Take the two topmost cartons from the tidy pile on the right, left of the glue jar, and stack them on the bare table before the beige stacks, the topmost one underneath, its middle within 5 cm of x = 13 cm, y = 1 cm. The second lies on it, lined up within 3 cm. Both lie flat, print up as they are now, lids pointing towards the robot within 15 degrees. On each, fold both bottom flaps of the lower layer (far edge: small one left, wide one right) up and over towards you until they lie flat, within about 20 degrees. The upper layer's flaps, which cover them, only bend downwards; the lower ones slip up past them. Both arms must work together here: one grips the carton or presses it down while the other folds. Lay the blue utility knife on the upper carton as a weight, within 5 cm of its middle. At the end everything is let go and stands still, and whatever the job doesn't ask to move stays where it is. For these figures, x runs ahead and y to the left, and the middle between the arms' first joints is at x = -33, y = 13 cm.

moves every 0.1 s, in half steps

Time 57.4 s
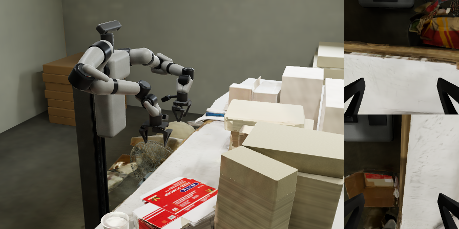C520 R480682652498600501594502467089e413595617 L510682732497600496533505594089e476626811

R500500487497492503460 L500500489491494510461
R497500474492484507460 L498496477483488519461
R496498476494486506460 L501498478485490518475e511482496
R494498479494486506461 L498496477483492519500e513476495
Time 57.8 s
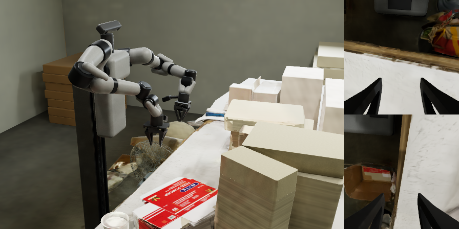C520 R480682648496600497596503473040e413593617 L509683729487598487527516595047e476626810

R495498474493482509477e502470510 L506490476482488519500
R494498477494486506492e503470509 L507494485486488516500
R501492478493486505500 L496498478485490516500
R500494477492480507500 L494496470478490523500
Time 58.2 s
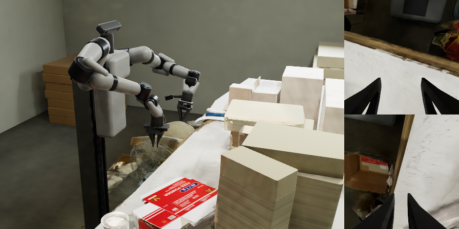C520 R480682643492599491599507485015e413589619 L510682725477594474515530594049e478626809

R494500479493486509500 L497498480483492519500e506502494
R494498479494486506500 L496498478483492519500e506502494
R496498476493480509500 L499492475482488521500
R492500477495486508500 L503494480485490518500
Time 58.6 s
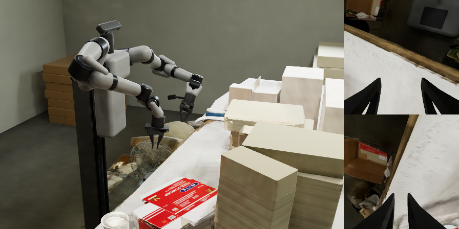C520 R479681639489598486599511495015e413587619 L510682722467587462504541591049e478627808

R494500477494488506500 L496496476485490518500
R493498475492482507500 L498494471480488522500
R493498475492486507500 L498498477485490518500
R494498477493486509500 L496500478486490520500
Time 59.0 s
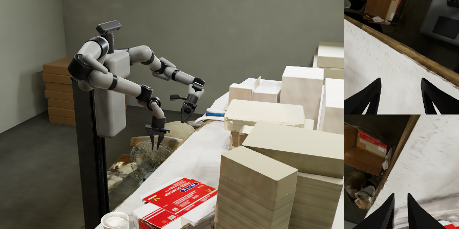C520 R479681635487597480599514504015e412586619 L511681718461578451493550586049e478630806

R492500471491482510500 L494494470482488526500
R492500477494486506500 L496500478486490520500
R493500479495486508500 L496500476486490520500
R492498473491484510500 L496496472482488526500
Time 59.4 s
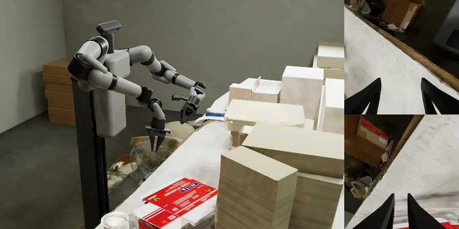C520 R479681629484595473597520515015e412585620 L511680712454565439477558579049e478635804

R493498475492488507500 L496500478486490520500
R493498481495484508500 L494500477486490520500
R494498472493482509500 L496496472484486525500
R494500477492486507500e505488507 L496500478487488522500
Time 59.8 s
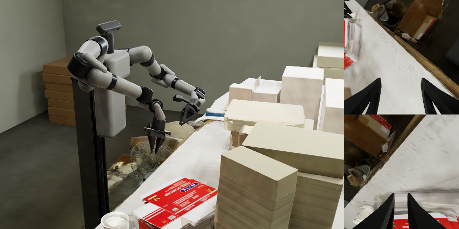C520 R479680625483593468594525523015e412585620 L511679708451552430465561571049e478638802

R492500477492486507500e505488507 L496502478489490523500
R497496475492480507500 L501498472486486526500
R503496478493486505500 L498502477489490521500
R498498477494486506500 L496502476489490523500
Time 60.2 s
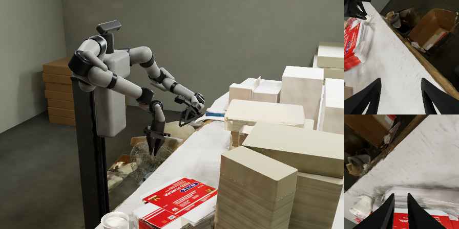C520 R478680620482590461590531532015e413583621 L511679704450538422450561562049e477643800

R497498475493480509500 L499500473487486528500
R496498478494486506500 L498502477489488523500
R494498477492486507500 L496504478489488523500
R492500473491482510500 L499498473487486528500
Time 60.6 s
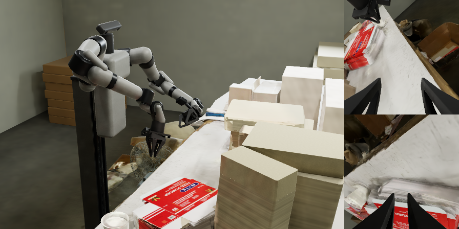C520 R478680615484588455584536540015e413583621 L511678699452523415436556552049e475647798

R494500477493486509500 L496502478489490523500
R494498479493486509500 L498504477492490524500
R495498474493482509500 L502500471489486529500
R494498477494486506500 L497502475491490522500
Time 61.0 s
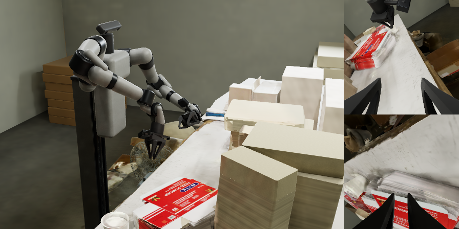C520 R478680611484585450578542546015e413583621 L511677695456510411425549543049e474650796

R494500477494486506500 L496506476492490524500
R495500474493482509500 L501502474492488531500
R494500479494486506500 L498502477492490524500
R498500482494486506500 L498504477492490524500
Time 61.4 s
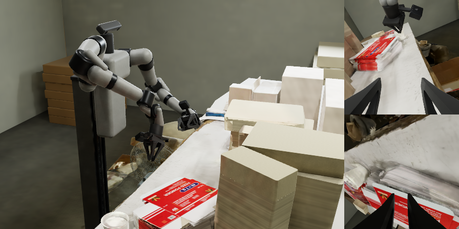C520 R477679606485581443570549552015e414582621 L511677690462497408414538535049e471654793

R497500475492480507500e506490506 L501502472492488531500
R497500480494484506500e505490507 L498504477494492525500
R499496479494486506500 L496504476494492525500
R504494475493482505500 L502502471494488530500
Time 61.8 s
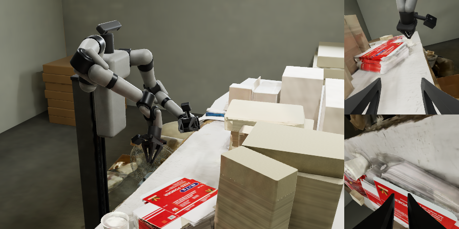C520 R476679601488577438561555557015e415581622 L512678686470487406406523526049e469657792

R501498478495486504500 L496504476494492525500
R497498480494486506500 L496502476494492525500
R493500475493482509500 L502500471494490530500
R495502481494484506500 L495500474494494525500
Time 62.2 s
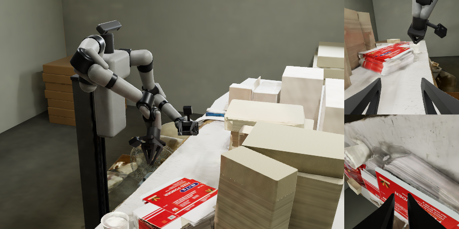C520 R477679596492574433553560560015e415581622 L512679681479479404402507520049e467660789

R497500480494486506500 L494498472494494525500
R497500475495482508500 L500498470496492529500
R496500478496484508500 L494498472496494525500
R494500479494486506500 L495500474496494525500
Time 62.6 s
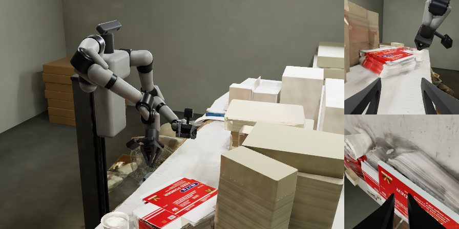C520 R477678592496571430545564562015e415581622 L512679677487475404401493515049e465662788

R496500478492484507500 L498500471496494529500
R495500481495486508500 L494498472495496527500
R495500481496484508500 L494498472497496527500
R498500477495482508500 L498500471498494530500
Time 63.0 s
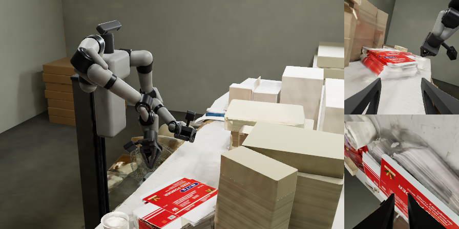C520 R477678587501567426534569563015e415581623 L513680672498471404404472510049e464664785

R494500477495486508500 L496500472497496527500
R494500479494486506500 L494500472497498527500
R496500478494482506500 L498502471500496530500
R493500479495486508500 L494500472499498526500
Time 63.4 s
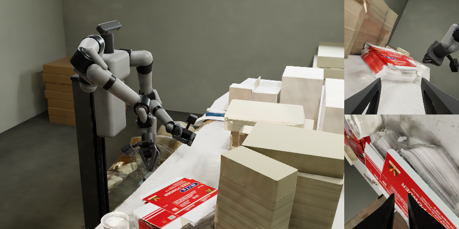C520 R477678583507564423524574563015e414581623 L514681667507471405411455507049e463666783

R492500477495488508500 L494498472499498526500
R495498474493484509500 L497502469500498530500
R493500479495484508500 L494502470499500528500
R493502481495486508500 L494500470499500528500
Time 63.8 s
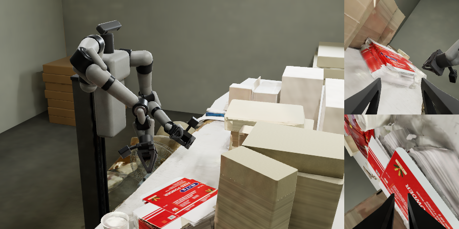C520 R477677578512560421514578562015e414580623 L514682662514473405421439505049e462667780

R494500477492484507500 L495502470502500529500
R493500475494486506500 L494500470501502525500
R493500479495486508500 L495498470501502525500
R495496474493486509500 L497500467502502529500
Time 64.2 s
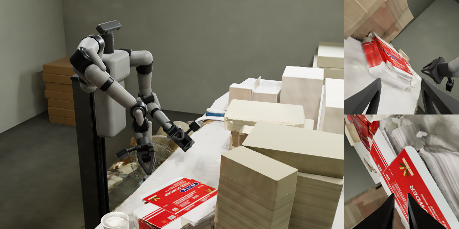C520 R477677574518557420504581558015e414580623 L514683657519478404434425504049e462668777

R492500477495486508500 L493502469503504526500
R493500479495486508500 L495500470503504525500
R494500477495484508500 L499500468503504526500
R494498477494486506500 L497502469503506526500
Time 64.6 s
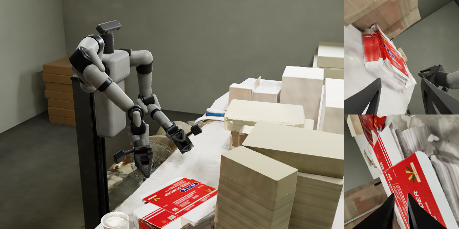C520 R476677569523554419493584554015e413580623 L514684651521483404449414504049e462669773

R496500478494486506500 L495504468503506525500
R496500478494486506500 L497506467505506526500e504506471
R494500477494486506500 L495504468505508526500
R496500482496486506500 L500500470502508523500
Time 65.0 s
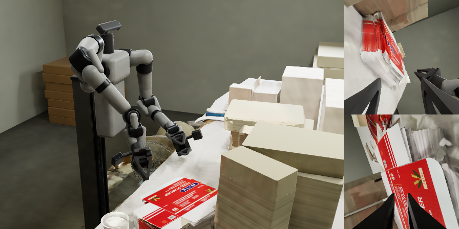C520 R476676565529552419486586550015e413580623 L512685646519489402464407503049e463670769

R498500482496486506500 L506504476503506520500
R498498482494488506500 L504502477505506519500
R495500485496490506500 L503500480504504516500
R497502491498490505500 L504500482503504514500
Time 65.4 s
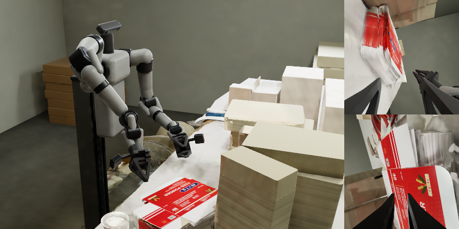C520 R476676561534550420478587545015e413580623 L512686641517494402479402502049e465670764

R498500488498492505500e511492507 L503502484503506514500
R498500488498492505500e513492508 L503500484503506514500
R503496490497492503500 L505498485502504512500
R504496494496492501500 L503498486502504510500
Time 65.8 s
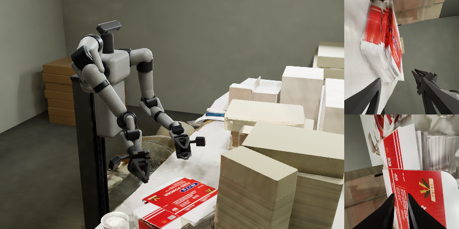C520 R476676559537548421474587541015e415580624 L513687638514498401488401501049e467669761

R495502493497494503500 L502500489503504509500
R494504494 L503500490503504508500
R495502493499496504500 L503498490500504506500
R496504495499494504500 L503498490500504506500
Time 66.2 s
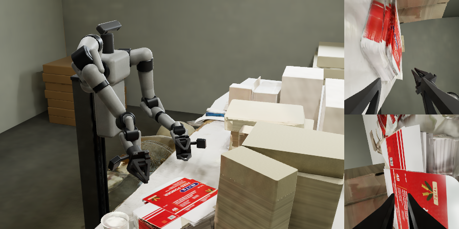C520 R476675558539548421471588539015e415580624 L513688636512499401493400500049e468669758

R494504494499494504500 L502498489503504508500
R494504494499494504500 L502498489503504508500
R495502493499494503500e510496505 L502498489501504508500
R495502493497496503500e512496504 L503500490501504508500
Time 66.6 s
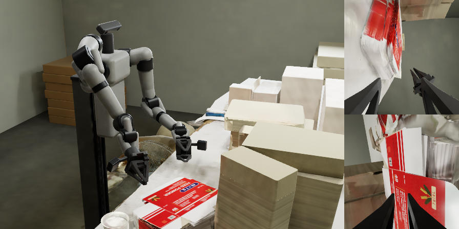C520 R475676556541548423468587537015e415579625 L513688634510501401498400499049e469668756

R502498493497496503500 L503498490503504508500
R504496492497494503500 L502498489503504508500
R499498492496494501500 L502496489501504508500
R497500497 L502498493
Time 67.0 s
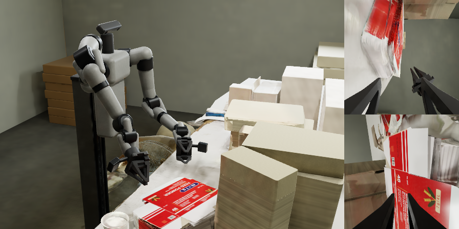C520 R476675555543547423466588534015e416579625 L513689632508503400504400497049e470667754

R493502498 L501496497
R493502498 L502496499
R493504498
R493502498
R495502498 L502496499
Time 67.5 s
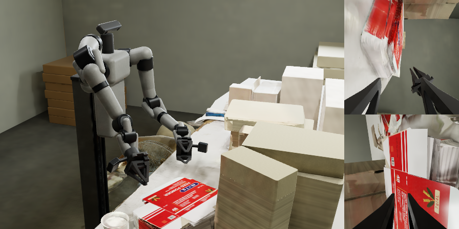C520 R476676555543547423465588534015e416579625 L513688632507503400505400497049e470667753

hold
hold
hold
hold
R496518476501498502484
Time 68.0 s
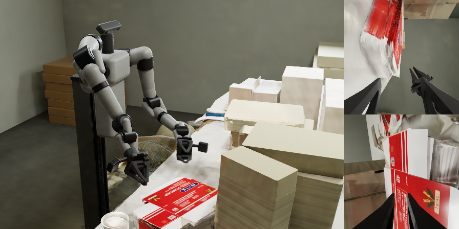C520 R476676554544546423465588533010e417580625 L513688632507503400505400497049e471667753

R493534456501494502484
R487542454503496503495
R498532482505496502500
R508522487
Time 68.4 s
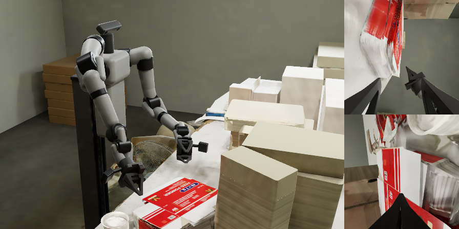C520 R472682545545547424463587533000e419586623 L513688632507503400505400497049e471667753

R508520482502496499500e526520501
R503522480e526522501
R502520487501498504500
R503518490
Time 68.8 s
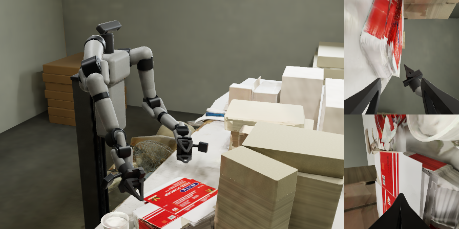C520 R473684541546548425462587532000e423589623 L513688632507503400505400497049e471667753

R502514493503498501500
R503512497
R507510495
R509510495
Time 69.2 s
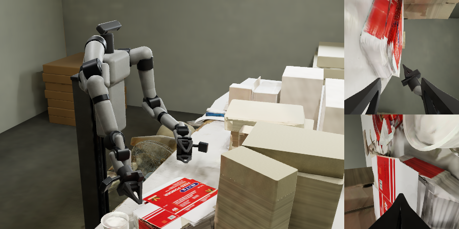C520 R472686539546548425461587532000e424591622 L513688632507503400505400497049e471667753

R508510497
R506510498502498499500
R506508500
R505506502
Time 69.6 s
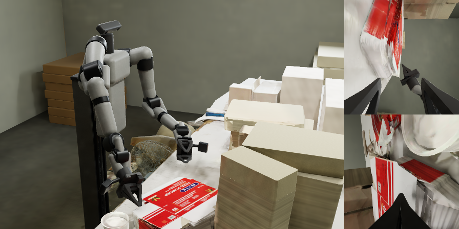C520 R471687538547548426461586531000e424593622 L513688632507503400505400497049e471667753

R508504505
R510502505
R510500505
R506502504
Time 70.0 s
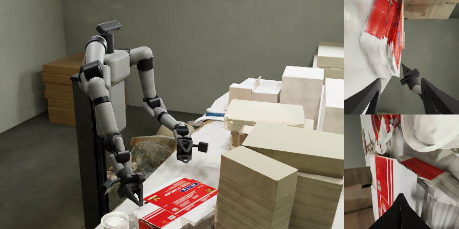C520 R472687538547548426461587532000e424593622 L513688632507503400505400497049e471667753

hold
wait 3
R500508500
R499516498
R500518500
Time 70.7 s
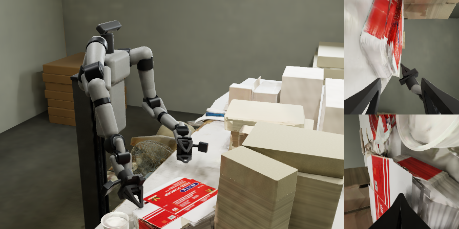C520 R472690538547549426461586532000e425594622 L513688632507503400505400497049e471667753

R500514500
R494508502
R488506507
R482504509
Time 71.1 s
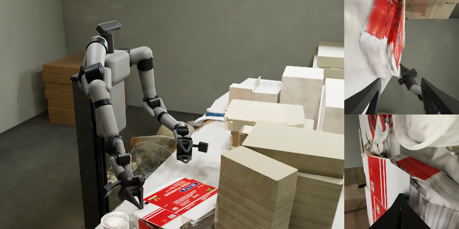C520 R473690539547548426461587532000e425595622 L513688632507503400505400497049e471667753

R484504510
R481504507
R479504506
R479504506
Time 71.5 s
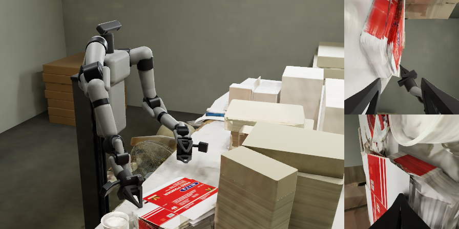C520 R472691541548548427462587532000e424594622 L513688632507503400505400497049e471667753

R478504504
R482504502
R485502499
R487502498
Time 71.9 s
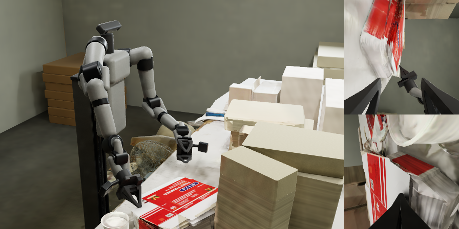C520 R471691541548548427462587532000e424594622 L513688632507503400505400497049e471667753

R487502498
R487502498
R487502498
R489502500
R491502499
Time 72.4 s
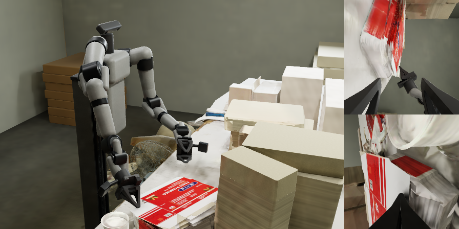C520 R470691541548548427462587532000e423593622 L513688632507503400505400497049e471667753

R496502499
hold
hold
R487502505
R476502511
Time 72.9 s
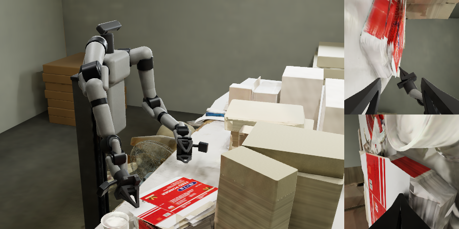C520 R468691542548548427462587532000e422593622 L513688632507503400505400497049e471667753

R471502515
R475498513
R486470509
R497444503
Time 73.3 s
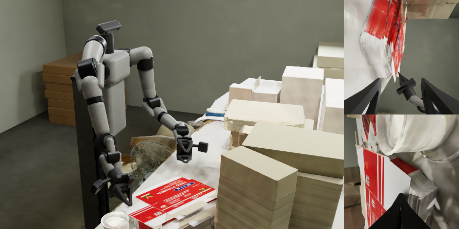C520 R462690545547550427460586533000e419589622 L513688632507503400505400497049e471667753

R514440522494508496524
R523454547491516493524
R526474559493514492519
R529482557491512493500
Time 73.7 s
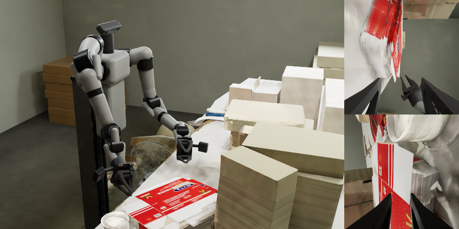C520 R462685554540546421464588533022e416583624 L513688632507503400505400497049e471667753

R536480557489512493500
R541488560494510494500
R548488561495508491500e505506496
R542490557493510492500e504514492
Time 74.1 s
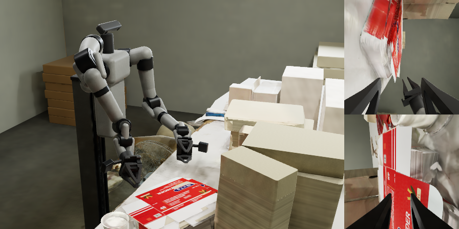C520 R469683566535540415470591531023e417582624 L513688632507503400505400497049e471667753

R529500556494510494500
R507504531496506499500
R514500527497504499500
R523494528496506495500
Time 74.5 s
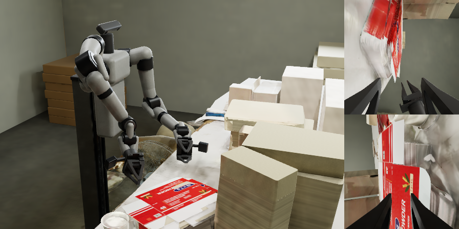C520 R468684573530537412473592530023e418584623 L513688632507503400505400497049e471667753

R531494531498504494500
R525498527e504516492
R519496518497502499500e499516492
R514496514
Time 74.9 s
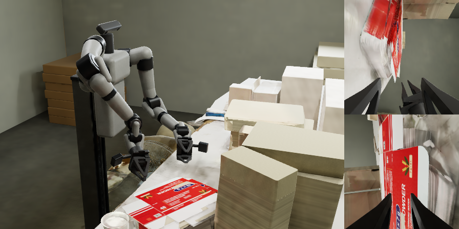C520 R472684579529536412474592529023e419587622 L513688632507503400505400497049e471667753

R505498509497504499500
R510496511
R517494511
R517494511499502496500
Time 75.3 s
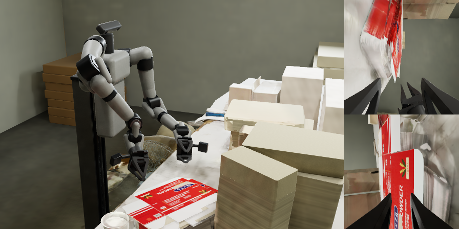C520 R471684580527536411475592529023e420587622 L513688632507503400505400497049e471667753

R518494508
R518494508
R515494505
R514494503
